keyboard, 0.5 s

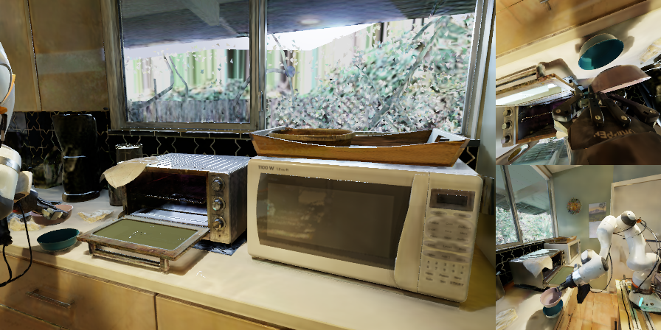R -574 315 886, 32 59 74, -81 -24 54, 6. Camera 434, 0 18 98, 100 1 0

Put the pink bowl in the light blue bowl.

> d1 x6
